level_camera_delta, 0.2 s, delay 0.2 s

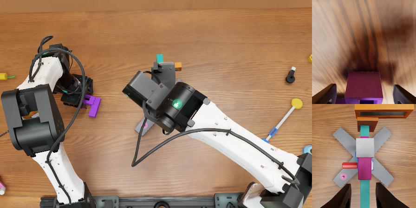R 23 674 258, -2 88 48, 100 -2 8, 28. L -246 894 339, 24 97 -7, 28 0 96, 62. Camera 913, 0 94 34, 100 0 0

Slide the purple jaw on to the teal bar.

R500500500500500500499 L501501499500500499496
